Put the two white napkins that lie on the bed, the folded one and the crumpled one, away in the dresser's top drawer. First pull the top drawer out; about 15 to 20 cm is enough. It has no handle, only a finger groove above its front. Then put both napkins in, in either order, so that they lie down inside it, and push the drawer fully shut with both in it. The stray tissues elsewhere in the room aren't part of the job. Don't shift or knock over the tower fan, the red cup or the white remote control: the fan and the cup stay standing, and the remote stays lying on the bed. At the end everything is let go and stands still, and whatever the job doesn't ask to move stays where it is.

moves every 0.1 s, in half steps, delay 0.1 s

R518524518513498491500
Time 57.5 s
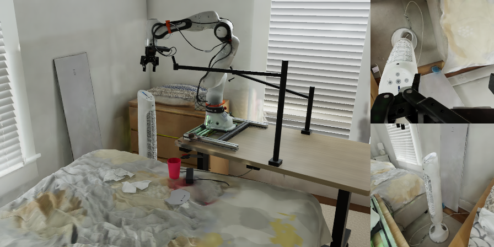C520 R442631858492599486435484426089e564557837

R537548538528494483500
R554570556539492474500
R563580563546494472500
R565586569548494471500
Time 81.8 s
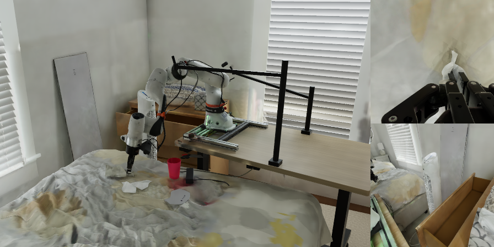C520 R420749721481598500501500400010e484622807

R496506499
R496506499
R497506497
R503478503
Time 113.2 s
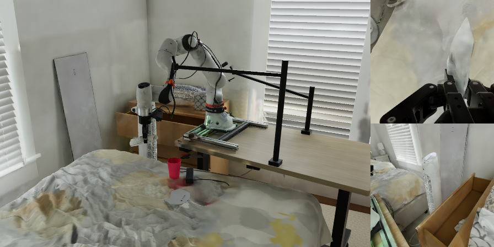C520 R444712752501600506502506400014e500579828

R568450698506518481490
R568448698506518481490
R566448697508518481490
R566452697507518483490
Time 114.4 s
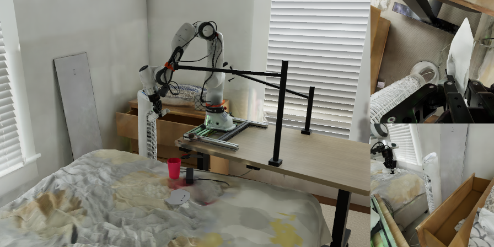C520 R464698833530595513480519404014e533558844

R581496677504514499490
R581502677506512500490
R581508677508510502490
R581516675508508507490
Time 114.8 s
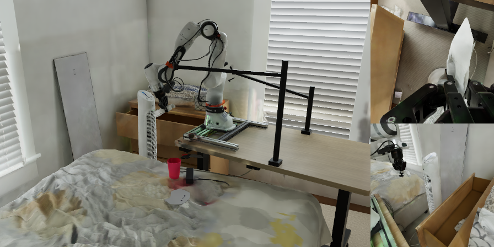C520 R473698858534593513474523406014e539556846

R581522670508506509490
R584528667507504511490
R583532663507504512490
R584534659507504512490
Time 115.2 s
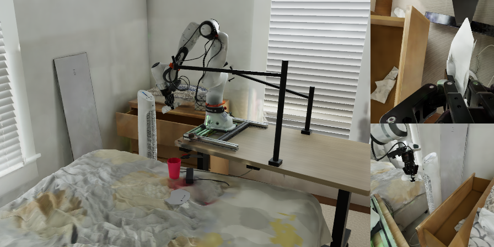C520 R483701885534593516470527409014e542556849

R583538654505504512490
R582542652505504512490
R579546649503504511490
R575550648503504511490
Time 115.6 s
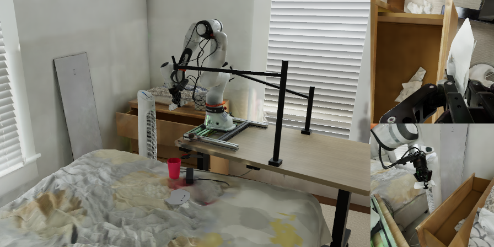C520 R495705910531593520467530411014e542556856

R570554648503504511490
R561572639503504511490
R555590629503502511490
R541620600502502509490
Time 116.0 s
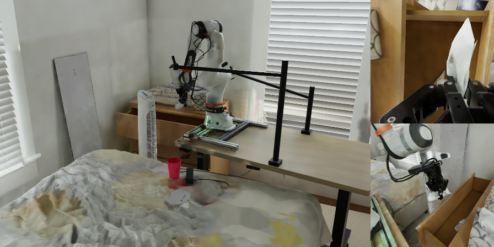C520 R507711933528593523464533412014e539559868

R528642575502504507490
R512658545500506506490
R501666525500506506490
R494666513501504504490
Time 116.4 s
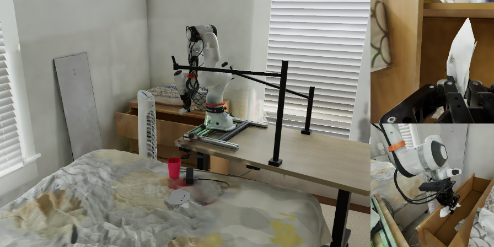C520 R513728945527593526464534413014e530569886

R491664508
R490656505
R492650506498504506490
R495636503498504506490
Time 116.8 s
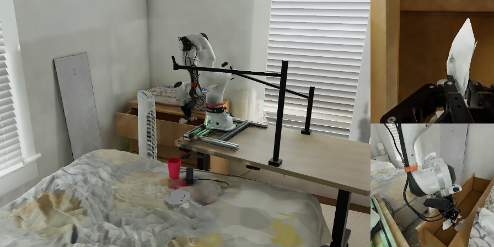C520 R513750947527592527465536413014e517586900

R496626501498506506490
R497618497496506507490
R495612494496506507490
R494610492496504507490
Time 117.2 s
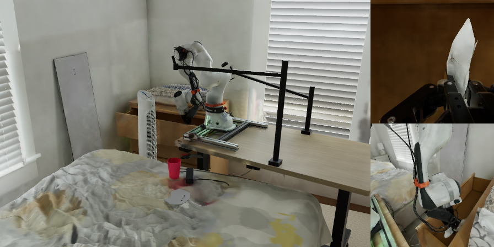C520 R514767948528592528465537414014e510602907

R493608489496504507490
R491580487496506507490
R494552486493506508490
R496526486493506508540
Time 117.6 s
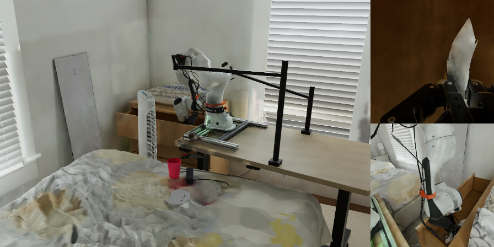C520 R514781949528592529466537414014e506614911

R498508487493506508540
R498502485493506508540
R499500481494508507538
R503500484494506505528
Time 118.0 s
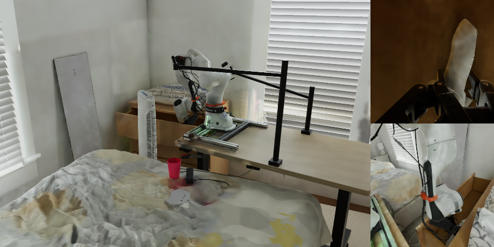C520 R513783949527592528465537414039e506617911

R502500486497504503519
R502498488498502501510
R502498492
R502498494
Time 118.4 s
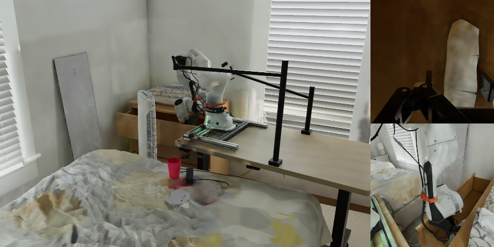C520 R513783948525593526462534414063e507617912

R501496496
R501496498
R500496500
R499496502
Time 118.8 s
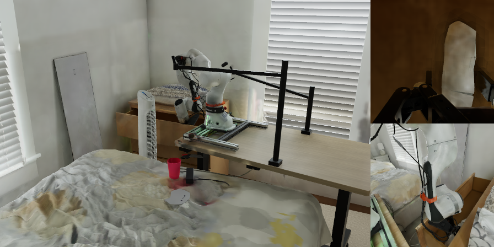C520 R513783947525593525462534414063e507617912

R499496502
R499496502
R499496502
R499496502
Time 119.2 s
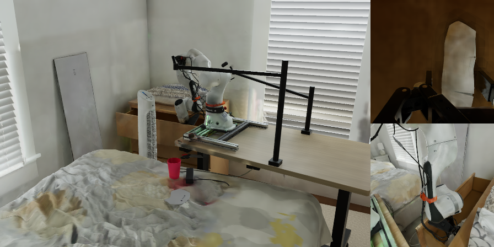C520 R513783947525593525462534414063e507617912

R499496502
R502496501
hold
hold
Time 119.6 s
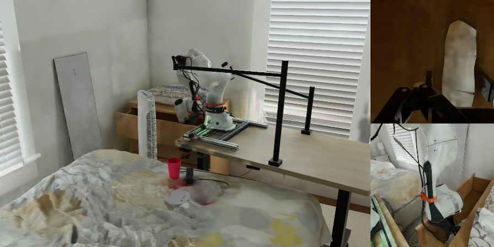C520 R513783947525593526462534414063e507617912

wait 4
R503500503
hold
hold
hold
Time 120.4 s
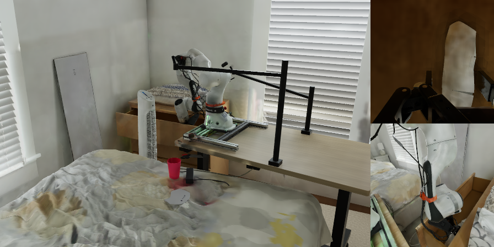C520 R513783947526593526463534414063e507616912

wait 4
R498458499
R499416498
R497376495
R494350492
R494338486
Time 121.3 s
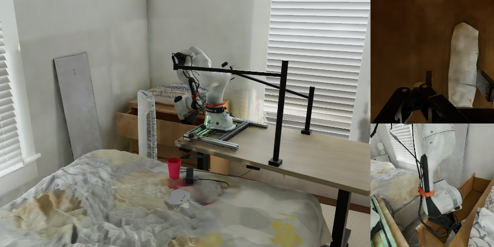C520 R513774948527593527462536414063e508608909

R497336480
R497336470499500504500
R496334463503498503500
R482338436509498505495
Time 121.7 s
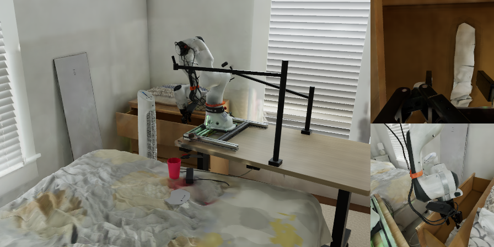C520 R511752947526593526462535415063e514589900

R466344412515496505495
R448386380520496504476
R434424357524500503480
R425466346527500502461
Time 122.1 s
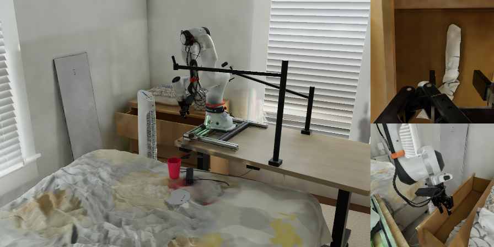C520 R506733934524592532462539416050e521572885

R420494349529500500471
R427532376529498500466
R433562403529498500476
R454596451525500501486
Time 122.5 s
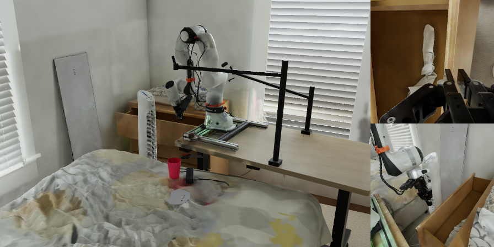C520 R497732910526586543464550421010e516569872

R468626488519500499495
R481626528515502500500
R489620551510502501500e403614561
R492590560508500502500e437588556
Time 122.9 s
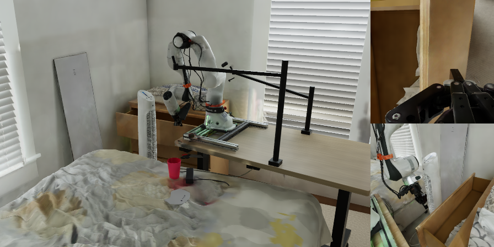C520 R496744905528581552466559427000e503578872

R496564563505500504500
R498540564
R498526562503500505500
R502520563505500506500
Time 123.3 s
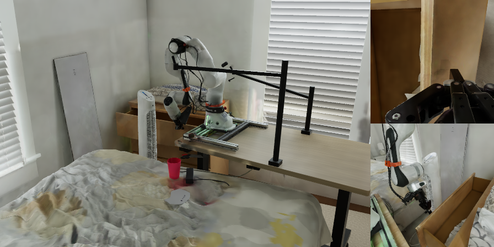C520 R499751912530579554467562429000e497586877

R505520566505500506500
R519520591507500504500
R531520614508502502500
R542520638511502499500
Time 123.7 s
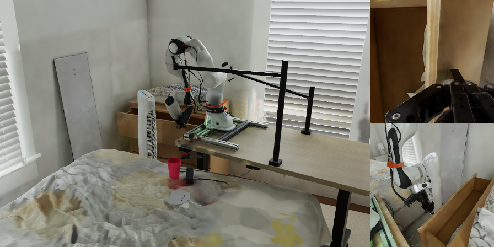C520 R502751918529577556468563430000e497587880

R550520655513502500500
R552520660513500500500
R551522657513500500500
R542522638511500499500
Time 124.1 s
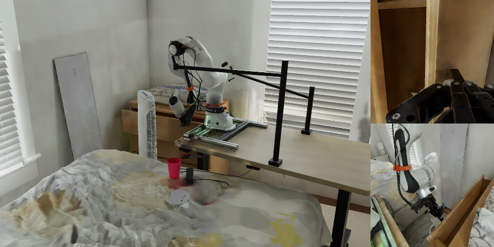C520 R510751935532574560469568433000e499589886

R533522620510500501500
R522522594506498502500
R513524575
R506524562
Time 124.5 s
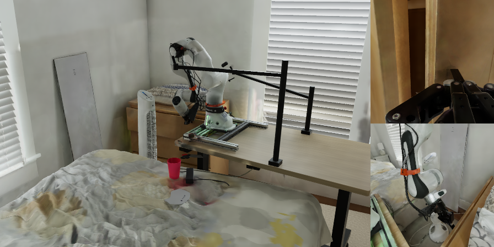C520 R517751950534570563470572437000e500592891

R506524556
R506522556498498506500
R508522559498498506500
R506522550498498506500
